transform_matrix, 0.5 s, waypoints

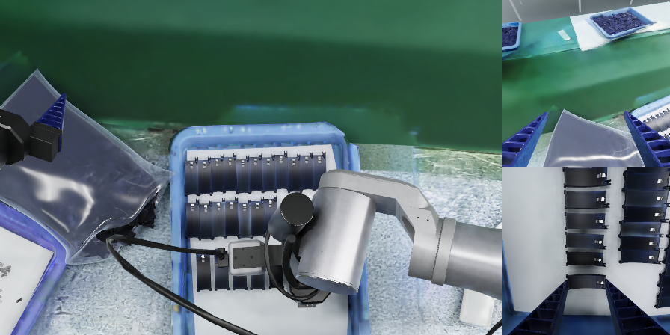R 282 -32 36, -3 17 -98, 99 11 -1, 51. L 445 309 265, 80 -24 -55, -28 -96 1, 103. Camera 134 24 1156, 25 1 -97, 5 -100 0
right matrix: -0.108 0.994 -0.031 0.282 0.978 0.112 0.175 -0.032 0.177 -0.011 -0.984 0.036; gripper: 0.051
left matrix: 0.532 -0.282 0.799 0.445 -0.148 -0.959 -0.240 0.309 0.834 0.009 -0.552 0.265; gripper: 0.103

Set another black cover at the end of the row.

right matrix: -0.082 0.996 -0.016 0.408 0.982 0.084 0.169 -0.079 0.170 -0.002 -0.985 0.039; gripper: 0.044
